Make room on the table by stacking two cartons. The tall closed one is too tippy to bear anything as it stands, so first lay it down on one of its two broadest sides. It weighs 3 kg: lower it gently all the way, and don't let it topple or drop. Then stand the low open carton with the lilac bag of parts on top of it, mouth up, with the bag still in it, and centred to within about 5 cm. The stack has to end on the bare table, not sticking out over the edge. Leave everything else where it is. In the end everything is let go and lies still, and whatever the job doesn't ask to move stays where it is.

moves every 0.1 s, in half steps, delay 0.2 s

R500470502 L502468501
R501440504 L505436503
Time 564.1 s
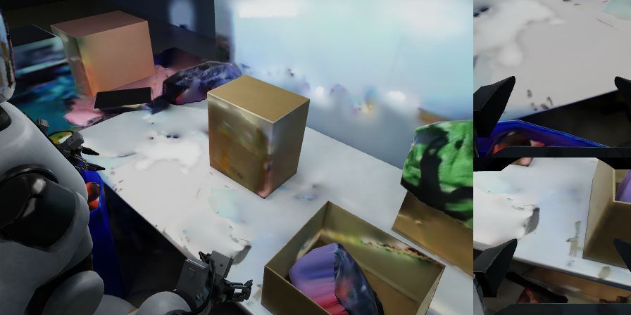C538 R499689375540558571588499452099e395642269 L381692487571559539548500413098e277644385

R506408519e542488476 L518404508
R511396530502498500500e569490470 L528390514500502498500e462476575
R507436521e547496483 L521428510e472480556
R506476507 L503482503
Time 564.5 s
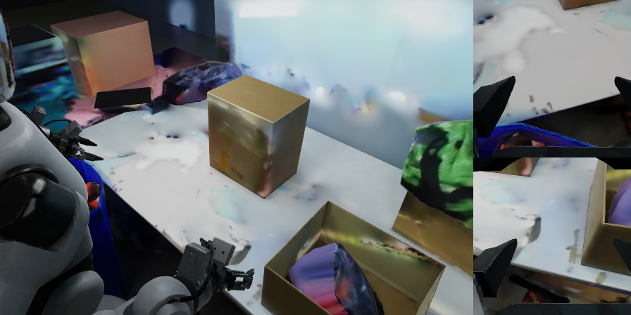C538 R500677377539558571587501452099e399641267 L382678488571559539549498413098e276644388

hold
hold
hold
R517488527500500502500 L525488519500500498500
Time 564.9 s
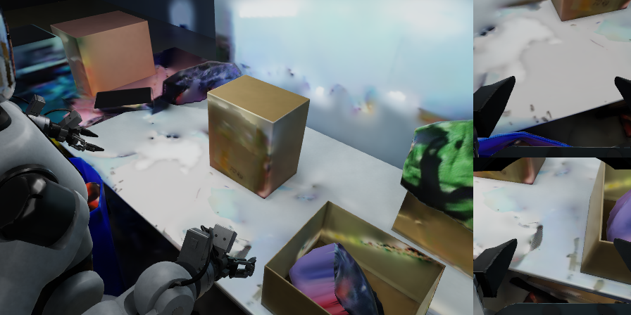C538 R500671378539558572588500452099e406640265 L384673489571559538548498412098e272641397

R533480552503500503500 L548478538497500497500
R537480571501498506500e670438461 L562478547496500499500e466444662
R543478580502498508500e683442482 L572474553495498497500e488452671
R542472593502496508500 L583466557495500495500
R546464602504498507500 L588462562493500496500
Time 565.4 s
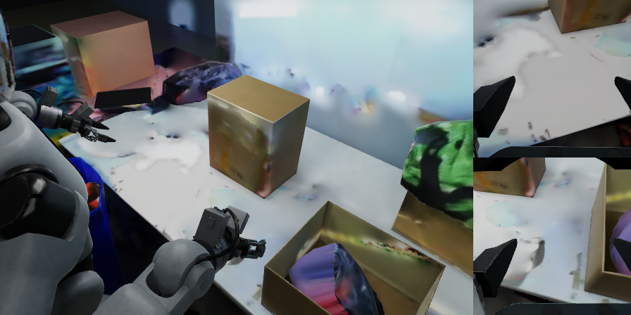C538 R507666390537557573587505452099e430633260 L395668497573558537549495413098e267633420

R542462609506498507500e680432551 L593458563493500496500e541426669
R540462612506500507500e674386560 L592458561495498495500e549388657
R537466608502500508500 L591462557495498495500
R537466608502498508500 L591464557493498496500
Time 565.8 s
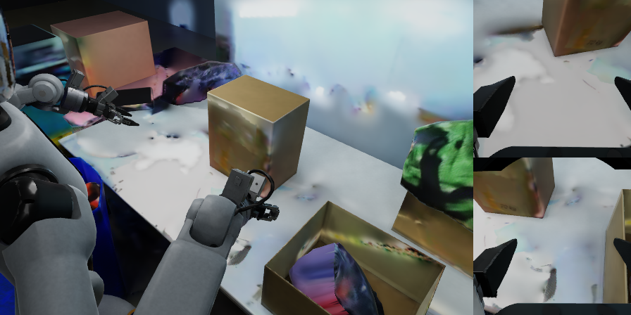C538 R515658412532556576587513453099e467620268 L415659508575556534548487413098e274622454

R537468608503500505500 L589464557493498496500
R535470609503500505500 L589464557495496495500
R528472611501498506500 L593464554495498495500
R532468614503500505500 L594466552495498495500
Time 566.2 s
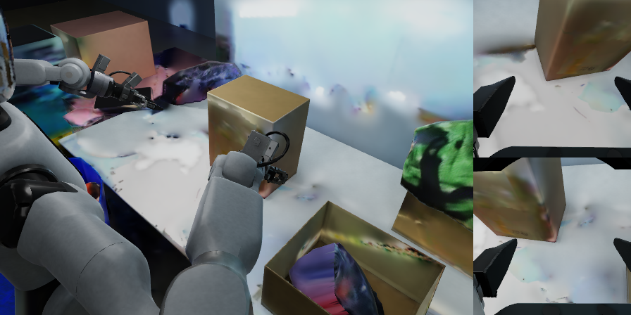C538 R521650436528555579587521454099e493588288 L435650517578555531548480415098e290596478

R529466618506500507500 L595466554495496495500
R529470618506500507500 L596468552495498495500
R530470620503500505500 L597468554495498495500
R528472621503502505500 L597472554495498495500
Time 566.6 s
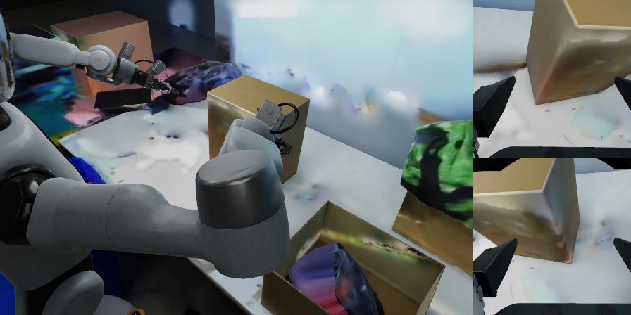C538 R525643460524554580586527456099e502570314 L455643526580553529548474416098e311579489

R528474621505502505500 L597476554497498495500
R529480618505500503500e508510607 L597478556497496497500
R531488608503500503500 L588484551
R529490598 L581488547499498496500
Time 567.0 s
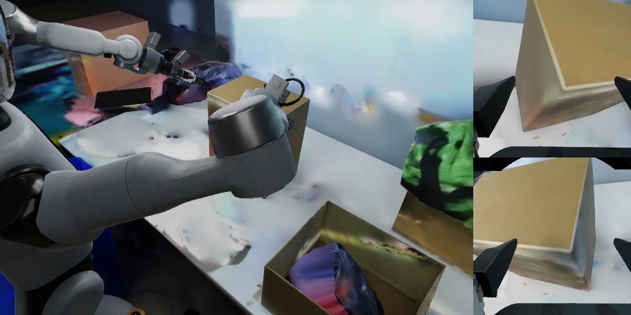C538 R529638484522553582584532457099e505566337 L476638534581552527547469417098e331573494

R527494580 L563496541e566514509
R522498567 L551500535
R516500533 L528498522
R509500510 L509498510
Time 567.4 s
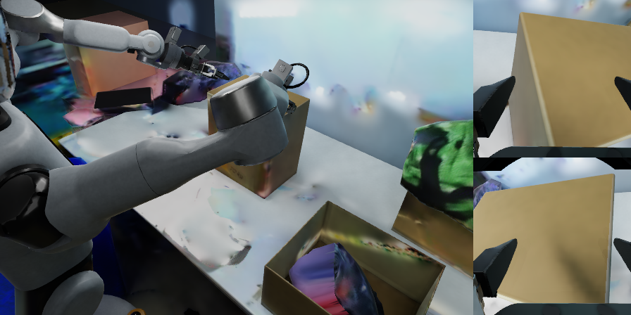C538 R533636503521553582584533457099e505568354 L491636542582551527547468418098e347573496

R506500501 L499500506
hold
hold
hold
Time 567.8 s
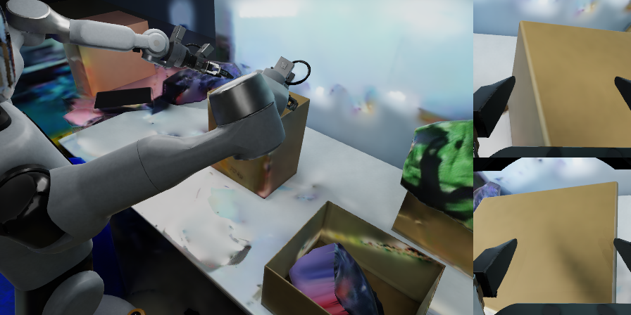C538 R534636506522553582584533457099e504569358 L493636544582551528548468418098e350573496

hold
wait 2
R518500506 L514500507
R536500512500498500500 L526500515498498500500
R544516514 L531516518
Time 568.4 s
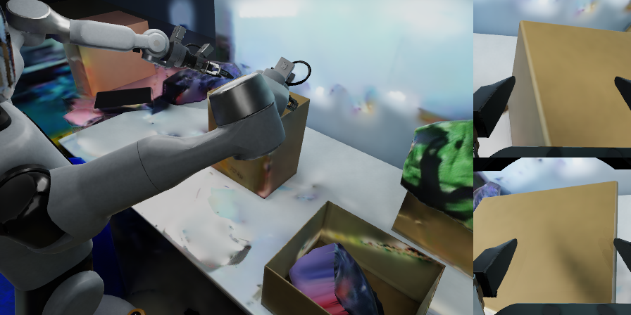C538 R535636506521553582584533457099e504569359 L494636544582551528548467418098e351574496

R544534514 L528532522
R525554513 L520550516
R513558511 L514554509
R499546513 L512546499
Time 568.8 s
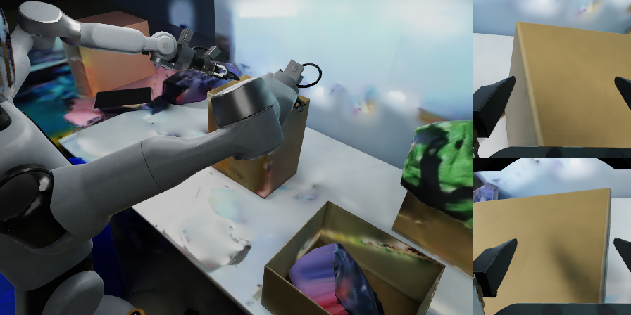C538 R541640509520552583584534458099e504573363 L500640547582551527548466419098e358576497

R493534514 L515536494
R491514512 L514514491
R488506509 L510504489
R484500510 L509500486
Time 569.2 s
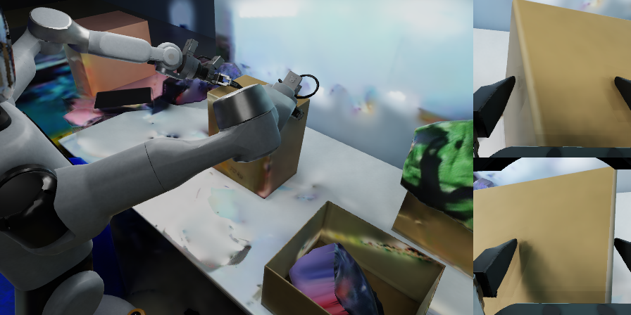C538 R541649512520553582584534458099e504577367 L503648547581551528548467419098e362580497

R478498511 L512500481
R479498509 L510500483
R479498509e502506500 L509500484
R479498507 L509498484
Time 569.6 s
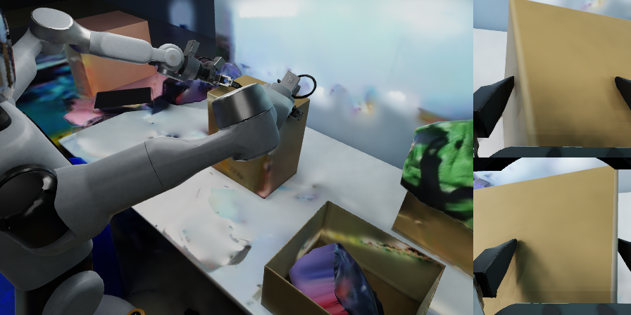C538 R541649513522553582584533456100e504577368 L503649546581551529550467420099e363580497

R481498506 L509498484
R481498506 L507500484
R481498506 L507500486
R483498506 L507500486
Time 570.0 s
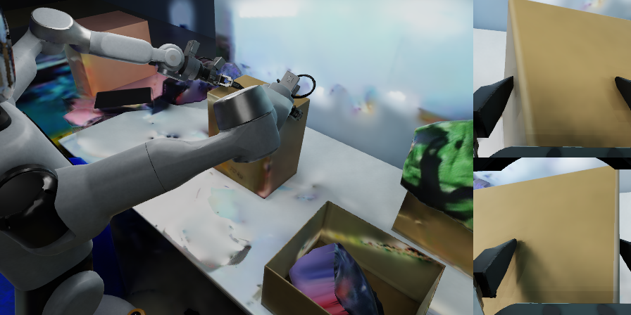C538 R541649513522553582584533456100e504578367 L504649546581551529550467420099e363580497

R485500506 L507500486
R485500506 L506500488
R485498506 L506500488
R485498506 L506500488
R485498506 L506500488
R485500506 L506500488
R485500506 L506500488
R485498506 L506500488
R485498506 L506500488
R485498506 L506500488
R485500506 L506500488
R478496509 L510496481
R470490511 L515492474
R461486499502494500500 L504486462502504500500
R452482488502492500500 L491482453502506500500
R441480477500490498500 L482480441502510500500
R436478470499490496500 L476480434504510501500
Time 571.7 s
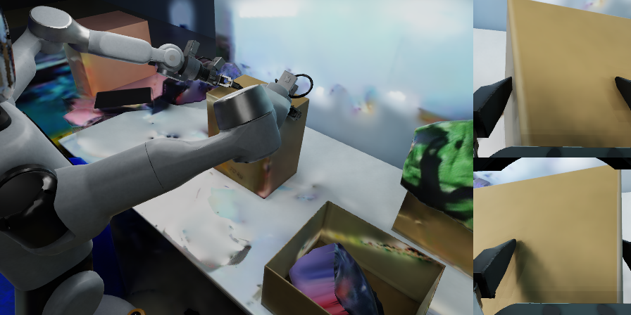C538 R539648511523553582584532456101e505577366 L502648544580552531551469420099e362578497

R427478461501488494500 L468480425506512501500
R422478454501486494500 L461480421506514501500
R414482446498488492500 L455482412507510503500
R408484441498492492500 L449486405507508503500
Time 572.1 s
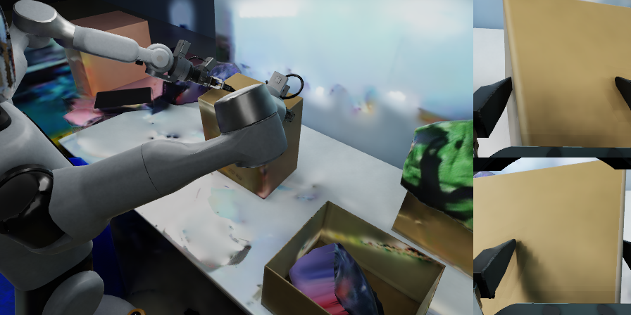C538 R531646502522553582587528459101e505572356 L494645535580552530548474416099e352574496

R403490434497496495500 L444492400505504503500
R398494433497500497500 L439498397503498503500
R398502431498500499500e500496449 L439506397501498504500e448502496
R398508431498500499500e501504452 L439512397500500502500e450510497
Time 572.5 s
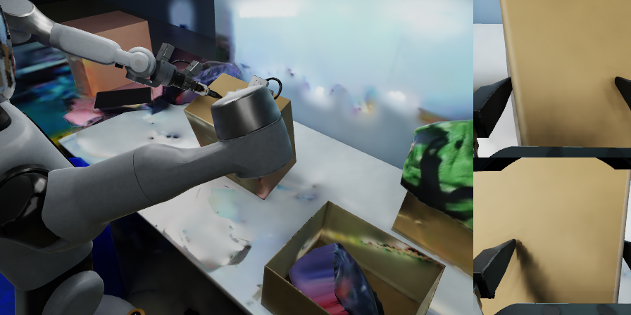C538 R520644490524554580588522459101e505567346 L484643523579553532548479415099e342571495

R400518431498498500500 L440520399499502502500
R400524431498496500500 L438528399499502502500
R402532430498496500500 L440534401
R404540432496496501500 L440542401499504502500
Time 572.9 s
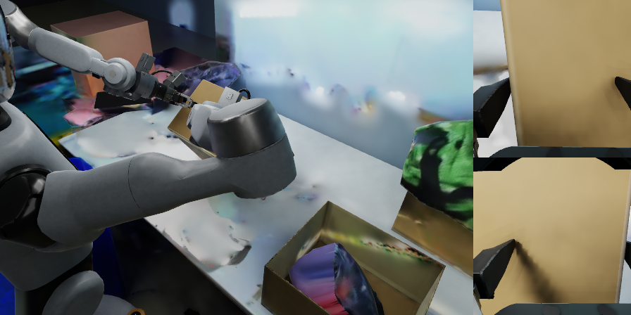C538 R504647473530556578586519453102e506567336 L468646506575554538554483418099e331572494

R407548433497494503500 L443550402
R409554433499494502506 L445554404496506501500
R413562434499492504500 L445562406494508499500
R413568436499492506500 L448568407494510499500
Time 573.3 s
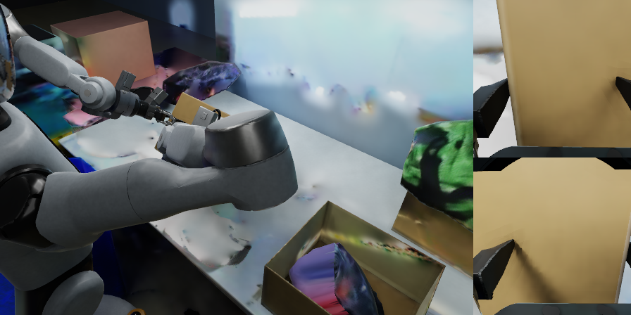C538 R491655460532556576586517451104e506569332 L455654492573555540556485419099e326574494

R419572441499492506500 L453572414494510499500
R424570448501490506500 L457568422493510497500
R436566462503488505500e514558509 L469564435495510495500e509548514
R444562470503490505500e515566505 L477560446495508495500
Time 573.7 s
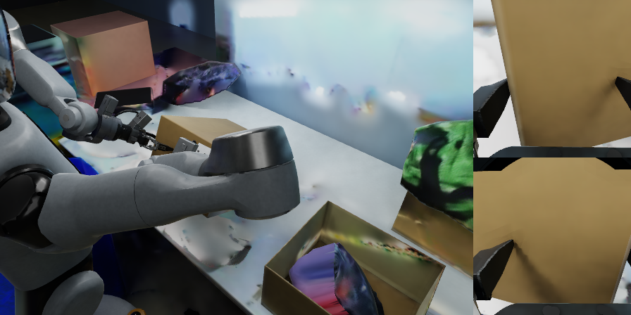C538 R479669446530558576586518452105e508575333 L443669478573557537555484418099e326580496

R458554485505490505500 L489552460494508493500
R466550494507490504500 L497550470496510493500
R476542503507490504500e506554490 L508540480498510492500e493550506
R481536506507490503500e503556479 L510534483498510492500e484550502
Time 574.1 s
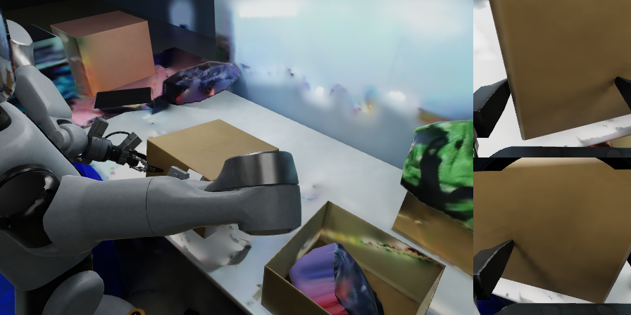C538 R471684438526559576587520455105e510587335 L435684470574558533552481417099e328589498

R484520512509492502500 L513518487498508490500
R487512513509492502500 L514510489500508490500
R486506511509492502500 L513506487500508490500
R485508508509492502500e499532478 L513508485498508492500e481530496
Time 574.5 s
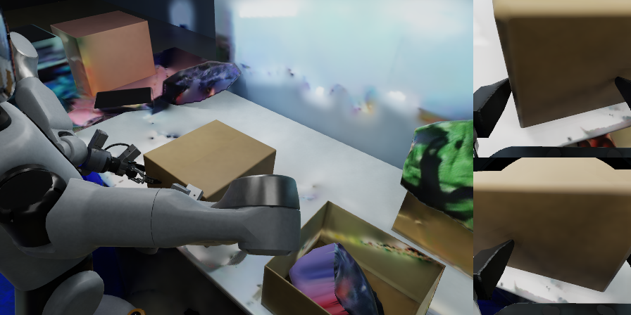C538 R470694436522560577588522458104e511596333 L433694468575558530550479416099e327597499

R483508508509494502500e498536474 L511508485498508492500e474532496
R484504512509494502500 L511504487498506490500
R484504512509494502500 L511504487498508490500
R483508506507492503500 L509510484498508492500
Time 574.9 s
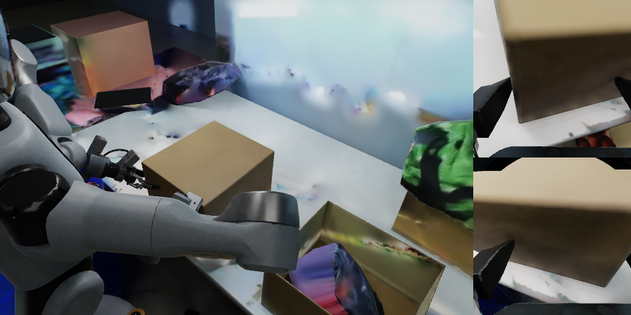C538 R469699434520559578588524460104e511600330 L432698467577558528548478415099e325601498

R482506504504492501500 L509506484499508496500
R482502504502494501500 L509502484500506498500e498510499
R482498504500494502500 L509498484500506498500e496508499
R482498504500494502500 L509496484497506497500
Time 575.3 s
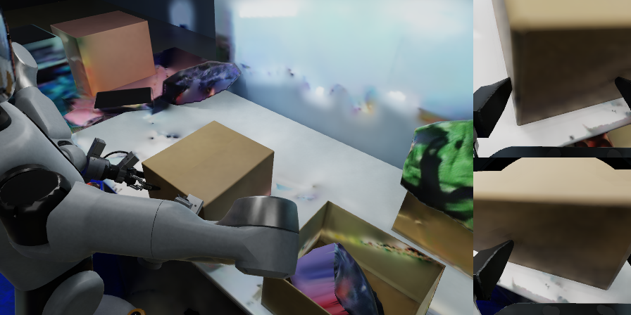C538 R469700435519556581589525462105e511602329 L433700467579555527546476415099e324603498

R483498506502494501500 L509496484497506497500
R482498504 L509496484499506496500
R482498504 L509496484500506498500
R482498504 L509496484500506498500
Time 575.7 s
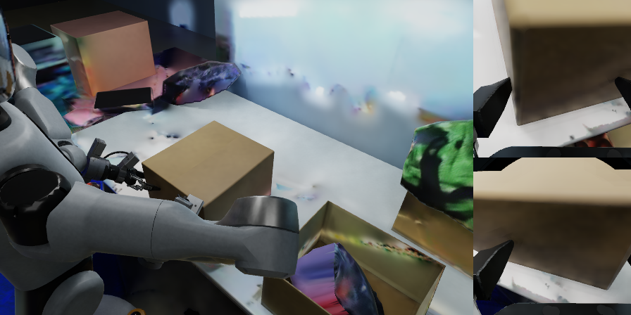C538 R469701435519556580589525462105e511602329 L433700467579555527546476415099e323604498

R482498504 L509496484500506498500
R482496504 L509494484497506497500
R482496504 L509494484497506497500
R482498504 L509494484499506496500
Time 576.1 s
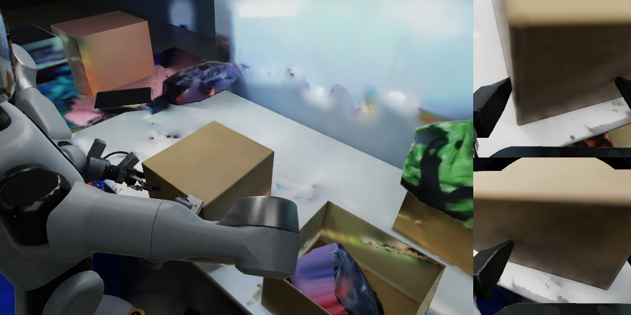C538 R469701435519556581589525462105e511602329 L433700467579555527546476415099e323604498

R482498504 L509496484500506498500
R482496504 L509496484500506498500
R482496504 L509494484500506498500
R482496504 L509494484499506496500
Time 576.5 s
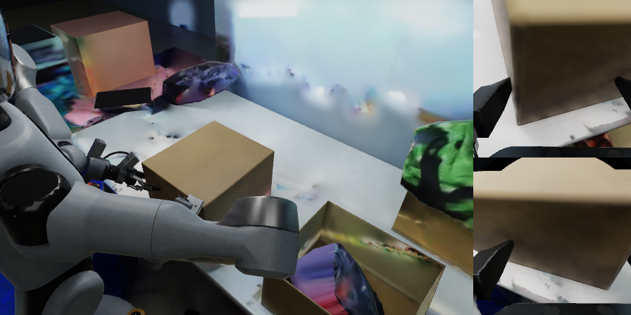C538 R469701435519556581589525462105e511602329 L433701467579555527546476415099e323604498

R482496504 L509494484497506497500
R487496495 L497494486497506497500
R492494485 L488492491500506498500
R497494478 L480494494
R500496475 L476494502
R511472467 L472472513497504497500
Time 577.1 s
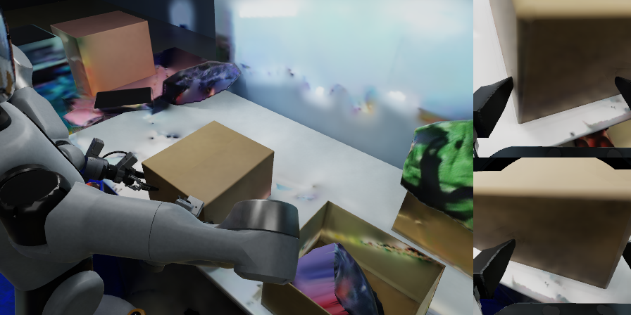C538 R469700434517556581589526463102e511602327 L432700467580555525544476414099e320604497

R524450460500498502500e465468375 L467450526499506496500
R549432456500500500507e434468329 L475432534501510498500
R567424454 L483422533501514498500
R588420455500510498504 L503418530506518499494
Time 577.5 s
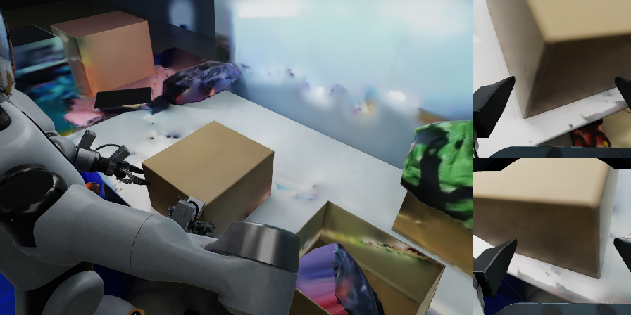C538 R470693426513556582590527467099e504598307 L426693467582554518537474411099e301601487

R607422455499512496500 L518420523508522500494
R620428458499514494490 L531428511510526500490
R632436459498516492494 L538442504510526500493
R638450456496516491490 L546458494511526502490
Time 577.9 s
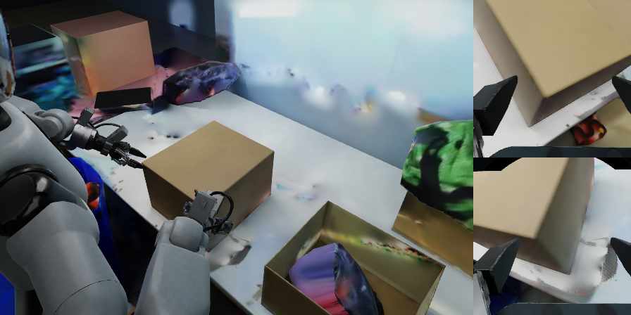C538 R483681418514558580590527465094e480604273 L426679469584554507523476406094e280606469

R643460453494516491493 L551466488511526504493
R643468451494514493489 L553476480511528504489
R644472450494516493493 L558480476511528504492
R646480446492516494490e513484505 L561484471511526504489
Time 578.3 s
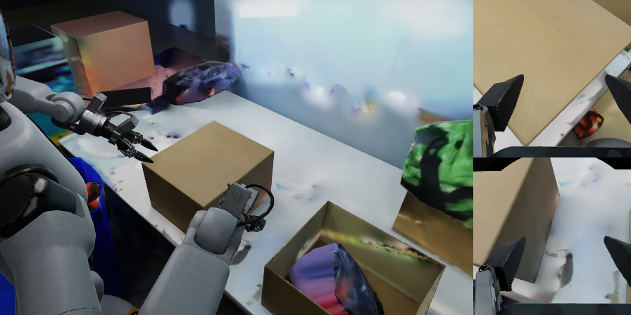C538 R509669409523560576588521457082e467612265 L437668463583555490499483402082e291598480

R642482447492514494493e523474509 L565486469511524502493e598452549
R643490442492514494489 L567492460509524502490e605460544
R643494442492514494492 L570496455509524502493
R642498440491514496489 L571498451511524502489
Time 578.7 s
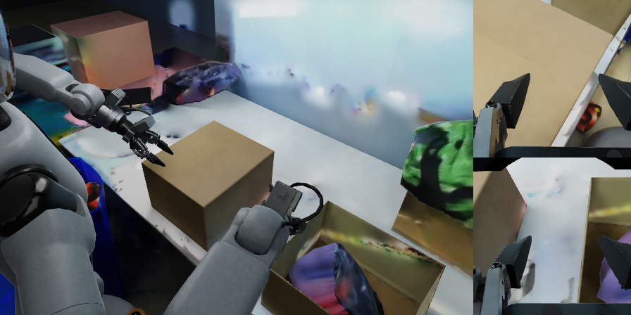C538 R535664400531562572585515450071e470610266 L450664453578558476478489403071e312586491

R642498440493514496493 L572500448509522502492
R644498438492514494490 L575500444509522502490
R641502436492514494493 L579502443509522502493
R641504436495514495491 L582506436507520503491
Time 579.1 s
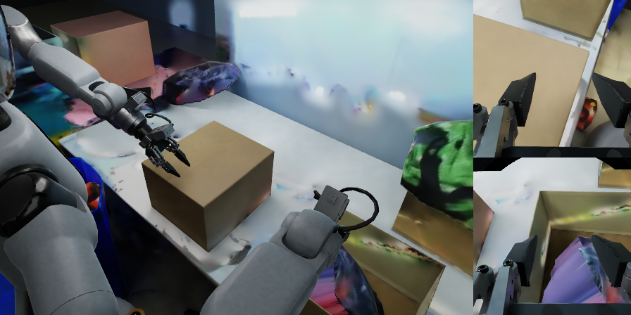C538 R561664391537565567582510444059e477606270 L463664439570562465460494409059e337578497

R640510433493514496494 L584508435506518501494
R639518427491514496491 L586510429508518500491
R637520427493512496494 L590512426508518500494
R633528426493512497492 L591514422506516501492e619524466
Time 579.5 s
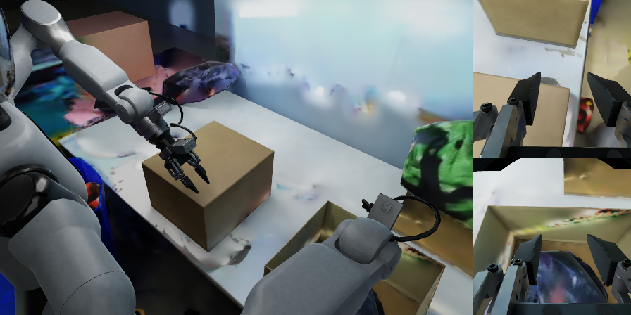C538 R586663382543565562579506439049e485601277 L478665421562565456444497417049e364575495

R628532423493512497495 L592518425504512501495e612536462
R611534429493512497495 L585520431504508499494
R596536435493510497500 L579520441504506499500
R570538447493508497500 L566520458
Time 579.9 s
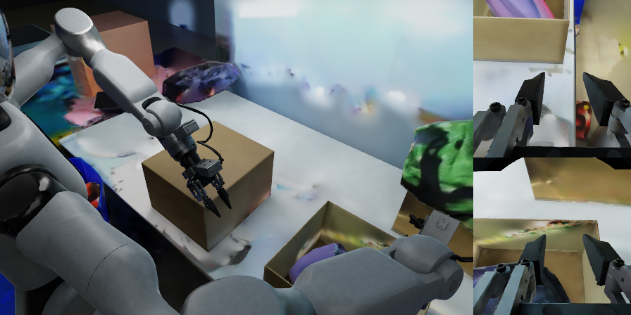C538 R607666374546566560577503436041e495595288 L492668404555568451434499425042e387578488

R555536452493508497500 L556520468e545556481
R531524464496506499500 L536512494e520548497
R516510474 L518504506
R508502482 L514498517
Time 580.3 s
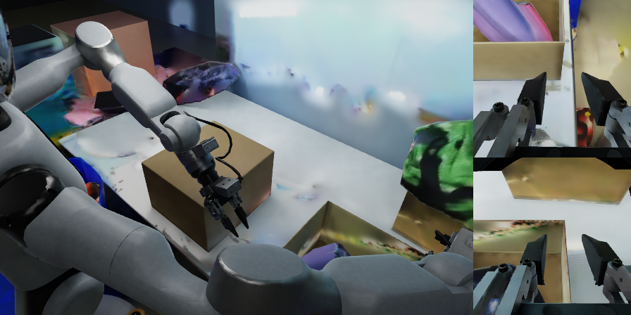C538 R621673367549567556575501433039e502594299 L504673390553569450431500428038e402585481

R507502486 L510500518
R507502486 L510500518
R506502488 L510500516
R503502493 L507502513
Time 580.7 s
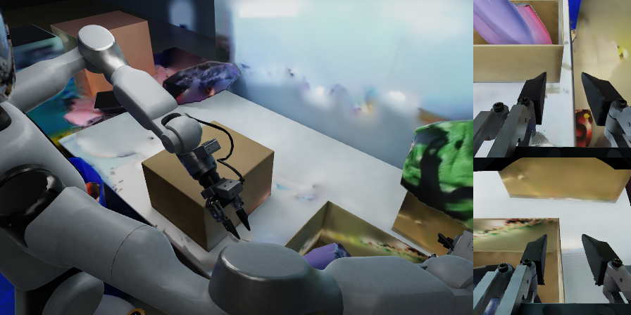C538 R622673365550567555574501433039e502594300 L505673389553568449431500428038e402587481

R501502496 L504502507
R501500496 L503502505
L501500504
hold
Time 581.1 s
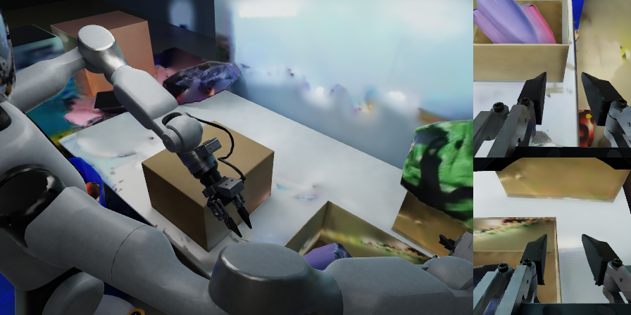C538 R623673365550567555574500432039e502594300 L506673391554568450432500427038e402587481

hold
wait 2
R496520507
R493540514
R492562518
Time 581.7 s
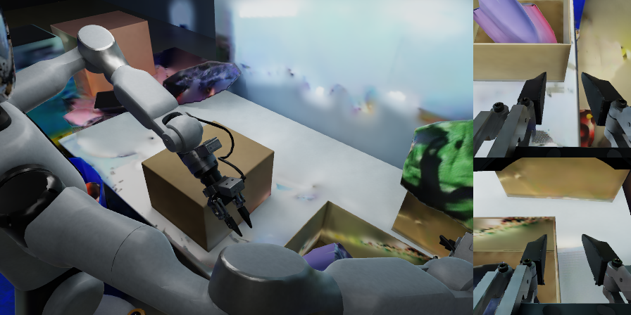C538 R623674364551567554573500432039e502595300 L506673391554568451432501427038e402587481

R496570519
R504568507
R506560501
R505542503500500500488
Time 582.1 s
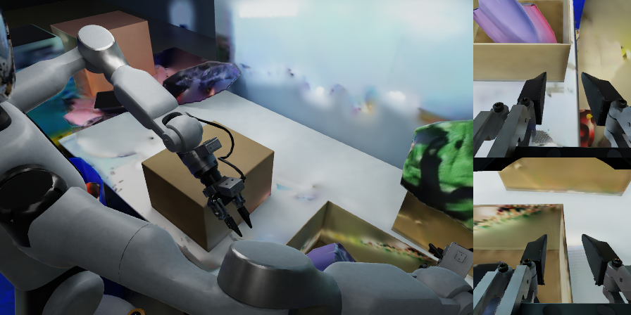C538 R622683367550567555574500432039e504597304 L506673391554568451432501427038e402587481

R503530503500500500488
R503514503500500500465
R501506504500500500470
R501502506502500500483
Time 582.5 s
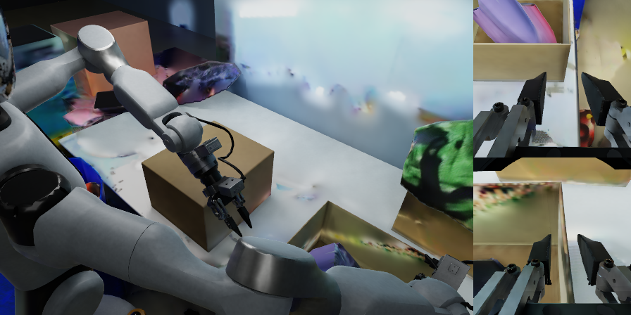C538 R623693367550567554573500432024e506602309 L506673391554568451432500427038e402587481

R501502506
R490502517
R480502527e499482494
R461502546e495476489
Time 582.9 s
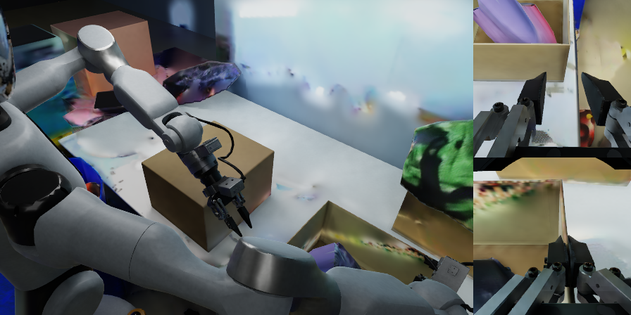C538 R623694367550567555573500432005e506602309 L506673391554568451432501427038e402587481

R447504564
R434504579503494503495
R429504584503494503495
R426502587503494503496
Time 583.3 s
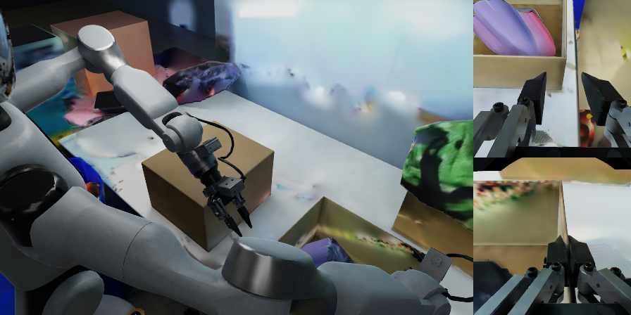C538 R618694372553567553572498430006e505598305 L506673391554568451432501427038e402587481

R422502588501494504496
R425502583501494504496
R432500577503494503496
R445500562
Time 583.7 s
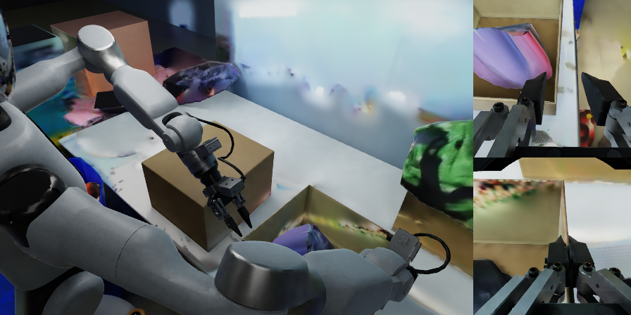C538 R607694385552567553572498431005e503596302 L506673391554568451432501427038e402587481

R453500554
R467500536
R479500525
R488500517
